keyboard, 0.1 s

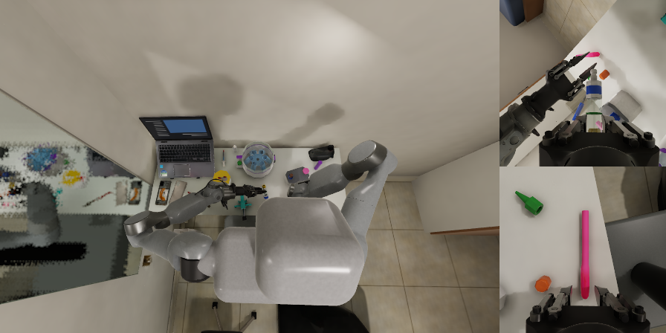R 215 1269 239, -2 100 0, -25 0 -97, 36. L 58 1151 299, 93 35 11, -34 71 62, 24. Camera 1296, -2 93 36, 100 2 0

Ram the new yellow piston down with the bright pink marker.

R> f2 x4 L> d11 f4 s1 q3 l2 x24
